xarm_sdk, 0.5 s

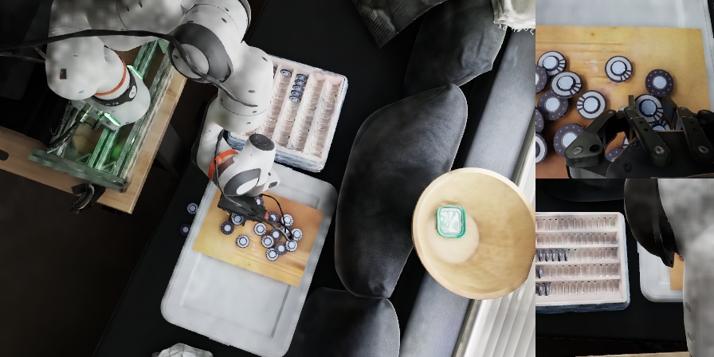R 406 -192 -153, -6 -52 -85, -100 0 7, 41. Camera 553 -318 1200, -7 20 -98, 94 34 0
arm.set_servo_cartesian([406.0, -191.9, -153.4, 175.0, -31.2, -87.5])
arm.set_gripper_position(404)

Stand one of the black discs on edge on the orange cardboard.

arm.set_servo_cartesian([381.7, -167.4, -116.7, 176.1, -6.7, -88.6])
arm.set_gripper_position(15)
